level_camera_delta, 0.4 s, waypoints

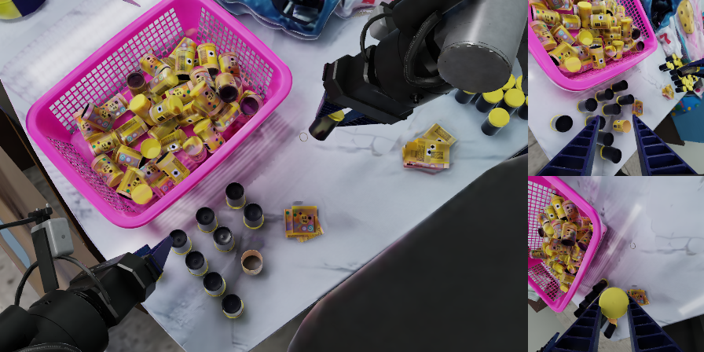R 91 733 342, -43 89 14, 88 45 -15, 30. L -141 749 167, 37 60 71, 77 -63 13, 43. Camera 899, 0 94 33, 100 0 0

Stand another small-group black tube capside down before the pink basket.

R456469441465519528489 L524466507517497460504
